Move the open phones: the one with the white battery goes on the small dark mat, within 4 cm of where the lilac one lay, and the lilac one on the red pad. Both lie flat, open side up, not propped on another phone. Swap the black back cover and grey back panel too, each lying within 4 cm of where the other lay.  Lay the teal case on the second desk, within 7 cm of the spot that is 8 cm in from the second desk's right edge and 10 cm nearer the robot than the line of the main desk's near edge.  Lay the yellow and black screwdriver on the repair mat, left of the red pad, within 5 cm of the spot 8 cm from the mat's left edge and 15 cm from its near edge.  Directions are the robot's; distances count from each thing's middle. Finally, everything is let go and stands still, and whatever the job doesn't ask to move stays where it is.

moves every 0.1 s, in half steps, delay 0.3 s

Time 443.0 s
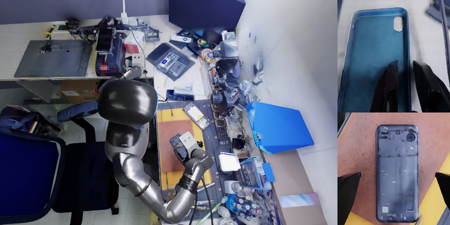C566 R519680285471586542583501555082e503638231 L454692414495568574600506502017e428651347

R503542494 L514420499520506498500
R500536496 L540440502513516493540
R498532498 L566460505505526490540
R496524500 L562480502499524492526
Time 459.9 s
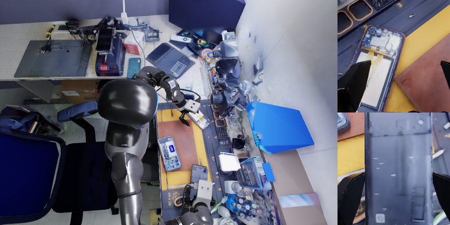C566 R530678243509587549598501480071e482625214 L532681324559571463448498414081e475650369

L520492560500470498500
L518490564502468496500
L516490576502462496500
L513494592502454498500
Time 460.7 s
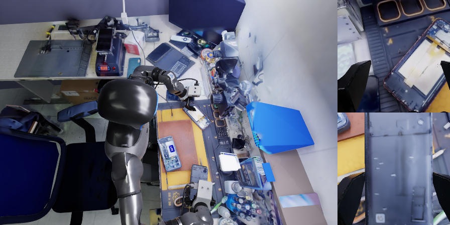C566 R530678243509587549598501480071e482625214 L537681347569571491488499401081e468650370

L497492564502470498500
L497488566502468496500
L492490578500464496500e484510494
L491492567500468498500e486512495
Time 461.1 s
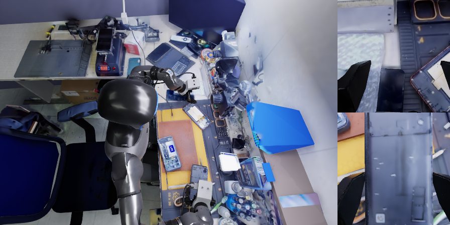C566 R530678243509587549598501480071e482625214 L536681359570571506509499400081e465651369

L487490571502468498500
L482492581504464498500
L483492569502470498500
L483490571502468498500
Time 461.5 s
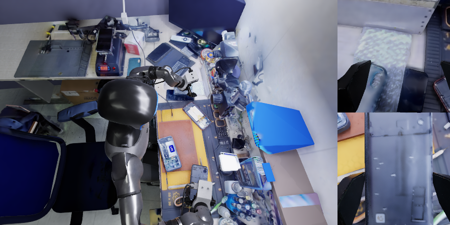C566 R530678243509587549598501480071e482625214 L535681368569571517525499403081e463652369

L476490578504466498500
L477492572502468498500
L474490574502468498500
L470490581504464498500
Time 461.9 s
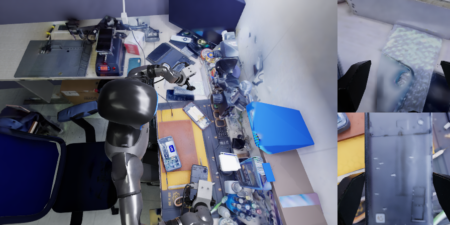C566 R530678243509587549598501480071e482625214 L531682380563571531545499411081e460652368

L470492575504468498500e494506495
L468490575504468498500e496506496
L464490577504468500500
L464490577504468500500
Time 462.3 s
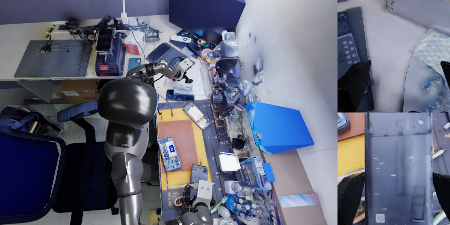C566 R530678243509587549598501480071e482625214 L526682391557571542560499420081e459652368

L474492554504478500500
L477490546504482500500
L480488542504484498500
L477488544504484498500
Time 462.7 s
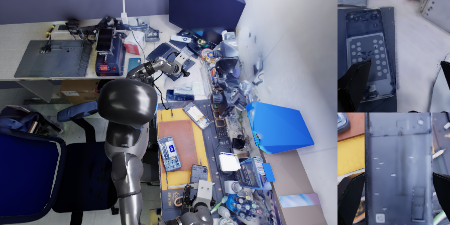C566 R530678243509587549598501480071e482625214 L522682400550571550571499430081e459653367

L482488538504486498500
L485488533504488500500
L487488529504490500500
L489486527506492499500
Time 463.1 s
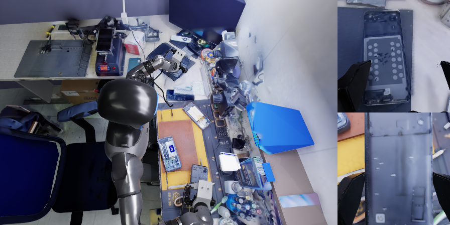C566 R530678243509587549598501480071e482625214 L519682406546571554577499436081e458653368

L489486525506492499500
L489486525504492498500
L490488523504492500500
L494486517504494500500
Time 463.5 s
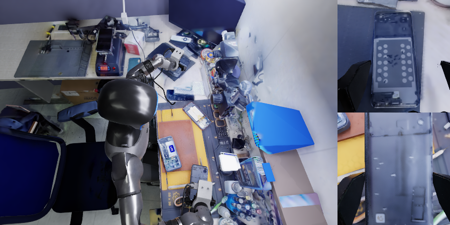C566 R530678243509587549598501480071e482625214 L517682409543571556580499440081e459652368

L497486514
L497486510
L497486510
L497486510
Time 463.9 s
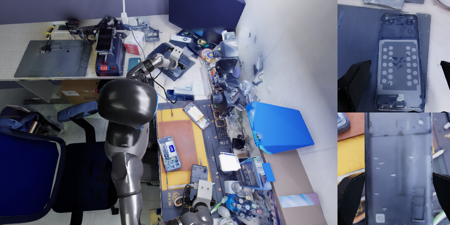C566 R530678243509587549598501480071e482625214 L516682410542571557581499442081e459652368

L497488510
L497492506
L500496504
L500496502
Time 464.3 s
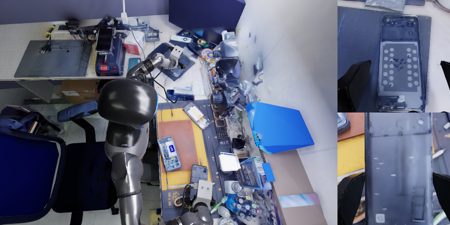C566 R530678243509587549598501480071e482625214 L516681411541570558581500442081e459652368

hold
hold
hold
hold
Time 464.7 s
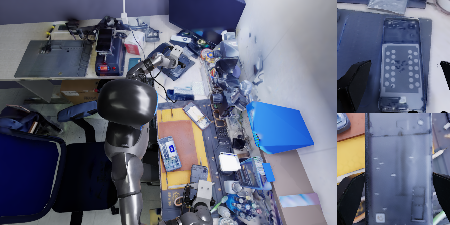C566 R530678243509587549598501480071e482625214 L516681412541570559582500442081e459652368

L509520513
L516536524500502500500
L515540526
L508540519
L507536511
L505530507
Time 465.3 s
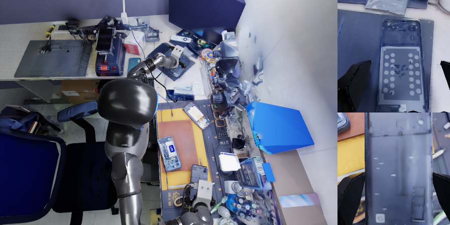C566 R530678243509587549598501480071e482625214 L518685414542570558582500442081e461652368

L504528504
L502524500
L502522498
L502522498
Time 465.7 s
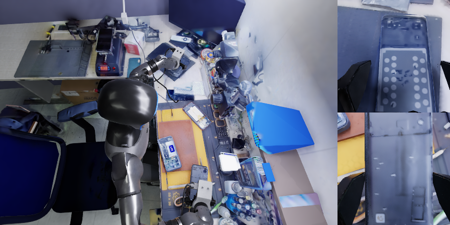C566 R530678243509587549598501480071e482625214 L519690416541570559582501442081e463653368

L502516498
L502514498
L502512496
L502510496
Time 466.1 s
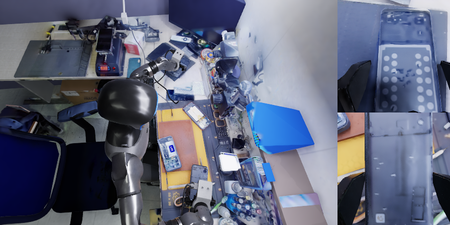C566 R530678243509587549598501480071e482625214 L518693416541570559582501442081e463654368

L504508496
L504506496
L502506496
L502506496500502500460
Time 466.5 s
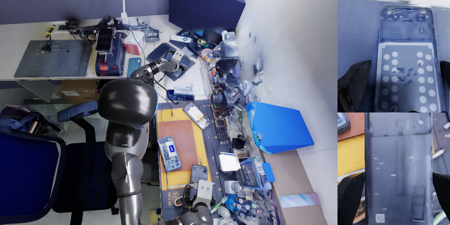C566 R530678243509587549598501480071e482625214 L518694416541570559582501442081e463654367

L502506496500502500460
L500506496500502500460
L498506496498502502460
L498506496498502502460
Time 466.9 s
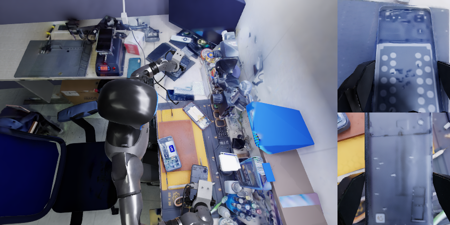C566 R530678243509587549598501480071e482625214 L519694416542569559581501442070e463654367

L498506496
L498506498
L498504498
L498504498
L498504498
L498504498
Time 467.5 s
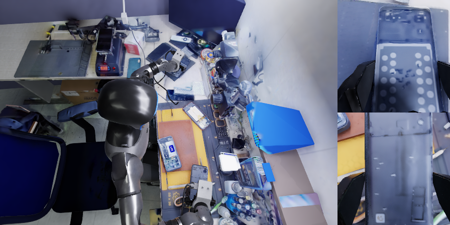C566 R530678243509587549598501480071e482625214 L519694417542569559581500442070e463654367

L498504498
L498504498
L498486498
L498470498
L500438482500506500490
L505410470502514496490
L515420447503528492490
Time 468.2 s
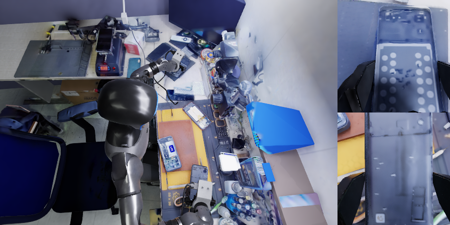C566 R530678243509587549598501480071e482625214 L518693416541571557580501440070e462653368

L519448430503536490490
L516470441503528490490
L518474440503530490490
L517476433503534492490
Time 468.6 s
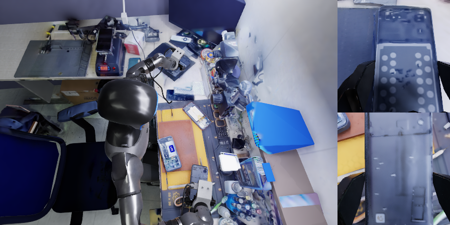C566 R530678243509587549598501480071e482625214 L518684406549572550570502428070e457651368

L514480443503528492490
L514480439503530492490
L513482433503534492490
L512482443503528492490
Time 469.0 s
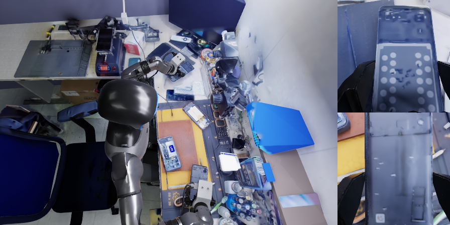C566 R530678243509587549598501480071e482625214 L519684396557572540557501418070e453650367

L512482443503528492490
L511484435503532494490
L510486445503528494490
L510488441503530494490
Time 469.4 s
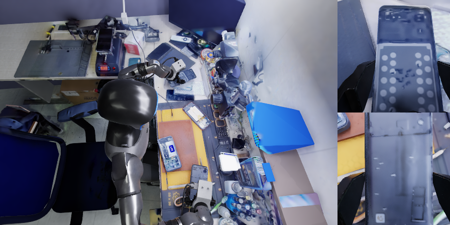C566 R530678243509587549598501480071e482625214 L520683384565571528540499409070e449650366

L509490433503534494490
L508488443503528494490
L508488439503530494490
L509490431503532494490
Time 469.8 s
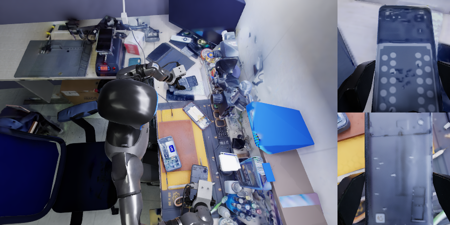C566 R530678243509587549598501480071e482625214 L521682371570571512518499402070e448649366

L508490443503528494490
L508490439503530494490
L509490431503534494490
L508490441502530496490
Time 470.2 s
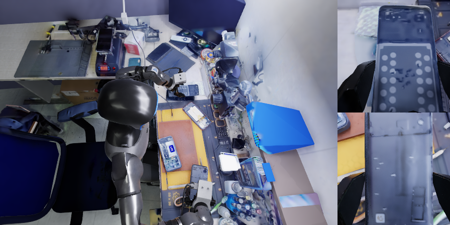C566 R530678243509587549598501480071e482625214 L521682360571570499500499400070e448649366

L509490437500530496490
L509492429500534496490
L507494436498528496490
L505496436500530496490
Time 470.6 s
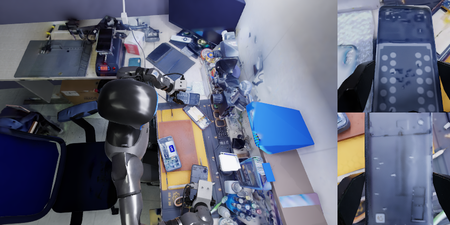C566 R530678243509587549598501480071e482625214 L522682349570570486481499402070e450648367

L505494428500534496490
L506492438501530494490
L505496436498530496490
L503498428498532498490
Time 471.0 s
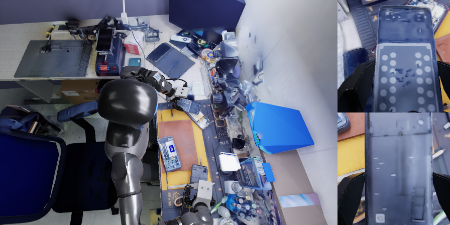C566 R530678243509587549598501480071e482625214 L522682338566570474464500407070e455648369

L507494436498528496490
L499500434498530500490
L500502426500534500490
L500500438500528498490
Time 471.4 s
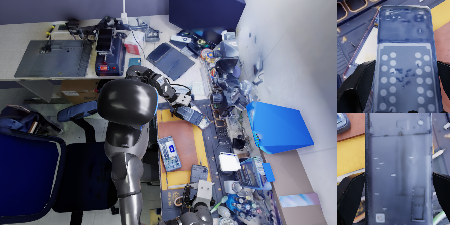C566 R530678243509587549598501480071e482625214 L523681327561569461446500416070e463649370

L496506437500528502490
L499506432500532502490
L504502440498528500490
L498508439500528502490
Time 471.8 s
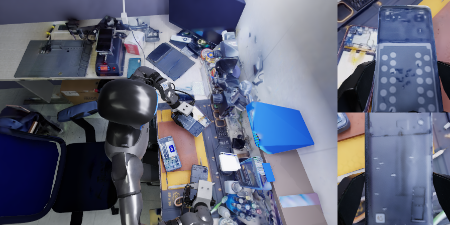C566 R530678243509587549598501480071e482625214 L523681313551569448429500430070e474652368

L501506432500532500490
L504500440500528498490
L502506442502528500490
L505504432500532498490
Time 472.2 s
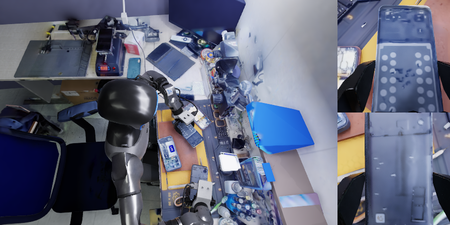C566 R530678243509587549598501480071e482625214 L523681302541568439418499443070e482654364

L508500439498528496490
L507506448500524498490
L507506450498522498490
L509500449496522496490
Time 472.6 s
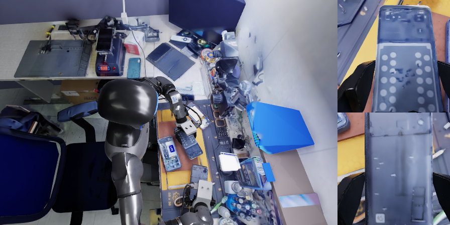C566 R530678243509587549598501480071e482625214 L523683291527569434408498460070e492656357

L510500461497516494490
L511504475497508494490
L512506485497502494490
L511506489495500493490
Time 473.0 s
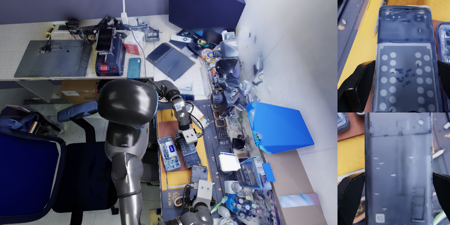C566 R530678243509587549598501480071e482625214 L522686284517571431404497473070e497657353

L511502491495500493490
L511500491495500493490
L513500493495500493490
L511496493495500493490
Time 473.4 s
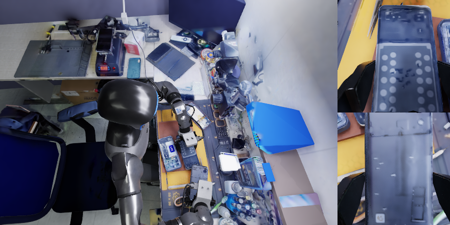C566 R530678243509587549598501480071e482625214 L522689283516571431404497474070e497657352

L511496491495500493490
L511496491495500493490
L511494491495500493514
L511488491495500493509
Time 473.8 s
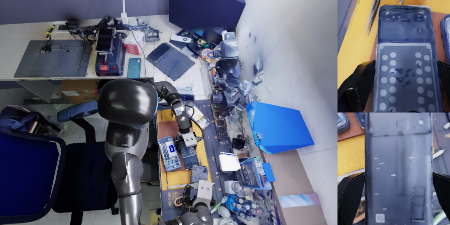C566 R530678243509587549598501480071e482625214 L522692283517571431403497474070e496658352

L511488493496500496507
L513488493497498494500
L513488493497498494500
L513488493497498494500
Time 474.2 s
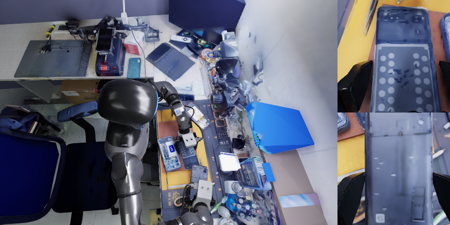C566 R530678243509587549598501480071e482625214 L522692283516570430403497475077e496658352

L513488493497498494500
L511488493497498494500
L511488493497498494500
L513488493497498494500
L513488493497498494500
L513488493497498494500
L513488493497498494500
L511488493497498494500
L513480493497498494500
L513470493497498494500
L513460495496498496500
L509450491495500493500
L509440511495492493500
L511432531499482492500
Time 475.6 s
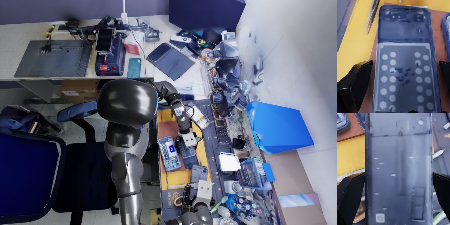C566 R530678243509587549598501480071e482625214 L522691284516571432403497474077e497657352

L511444553499472492500
L509464567501468490500
L511476553499474490500
L519476548495478487500
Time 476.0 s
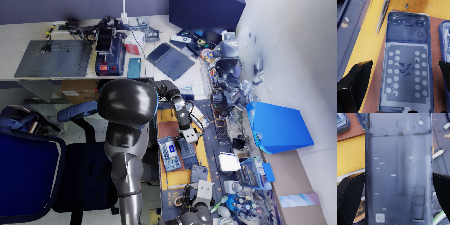C566 R530678243509587549598501480071e482625214 L523683289523572435406498465077e495656355

L526478557493478485500
L529478567494476483500
L538472564490482479500
L542470563488484479500
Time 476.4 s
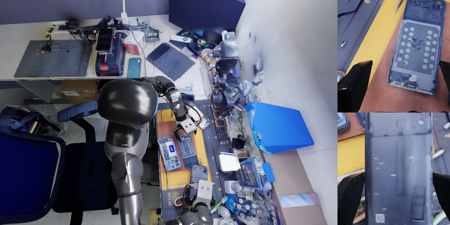C566 R530678243509587549598501480071e482625214 L523684302533574442413500450077e487654362

L546470565488486477500
L545470569491488475500
L543470573493492475500
L539470570494494475500
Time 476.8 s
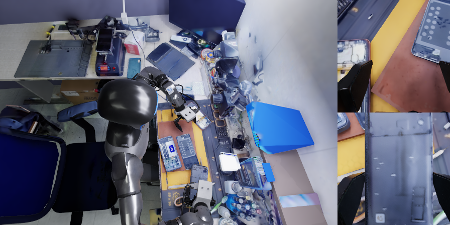C566 R530678243509587549598501480071e482625214 L525684315543571444419502441077e476648369

L535470548496496479500
L530470539498498482500
L524474537500498484500
L518480540499498486500
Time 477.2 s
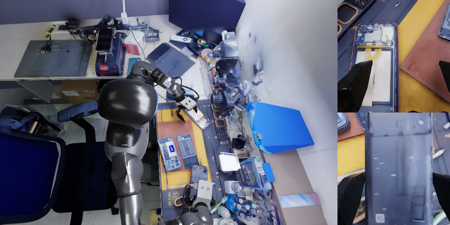C566 R530678243509587549598501480071e482625214 L529684327550566444423505437077e468644372

L521478532499500486500
L519478526501500486500
L518480522501500488500
L514482520501500488500
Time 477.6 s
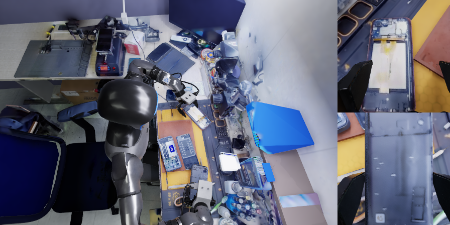C566 R530678243509587549598501480071e482625214 L530683334553564444423507436077e465642372

L516482520501500488500
L514482520501500490500
L514484518499500490500
L515484512499498490500
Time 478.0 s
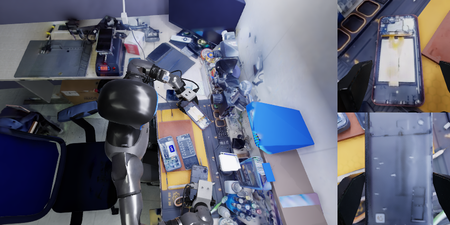C566 R530678243509587549598501480071e482625214 L530683337553564445423509436077e464642372

L516484506499500490500
L512484503501500492500
L512484503501500492500
L512484501501500492500
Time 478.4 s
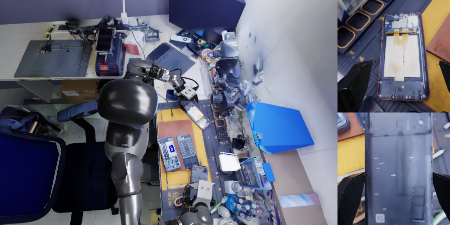C566 R530678243509587549598501480071e482625214 L530682338554563445424509436077e463642372

L512484501501500492500
L510486499499500494500
L506490499
L504494500
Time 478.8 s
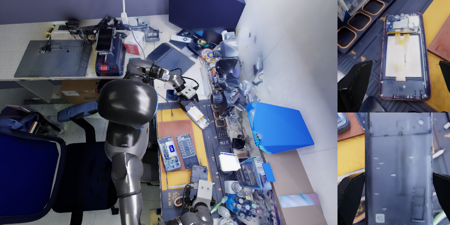C566 R530678243509587549598501480071e482625214 L531682339555563445424510436077e463642372

hold
hold
hold
hold
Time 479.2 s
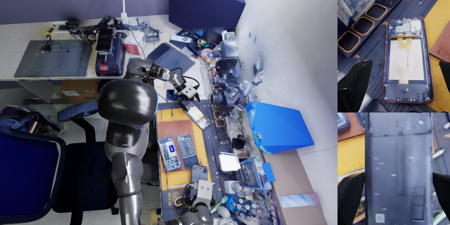C566 R530678243509587549598501480071e482625214 L532680339556562445424512436077e463642372

L507518487500500500486
L515534475500500500486
L513536475502502502492
L501544486504502504516
L497544494504500504517
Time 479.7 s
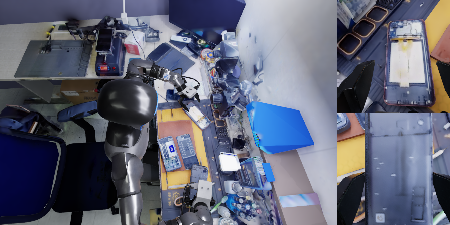C566 R530678243509587549598501480071e482625214 L534681336557560444424513436065e465643372

L498536496502500502510
L498528496
L498524498
L498518498
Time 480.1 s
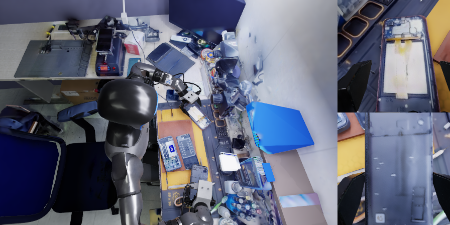C566 R530678243509587549598501480071e482625214 L535688334556561444424512437081e467647371

L500512498
L500508498
L502506500
L502506500
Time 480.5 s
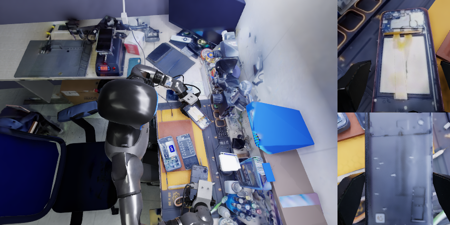C566 R530678243509587549598501480071e482625214 L535691335556562445424512436081e467649370

L502506500498502504500
L500506498493502507500
L500508498491500511500
L498510498488500515500
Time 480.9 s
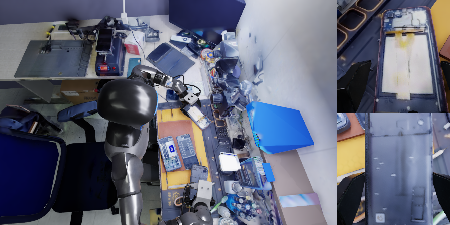C566 R530678243509587549598501480071e482625214 L535691335556562444424512437081e468649370

L498512498488500515500
L496514498491500513500
L496510498495500510500
L496506496497502506500
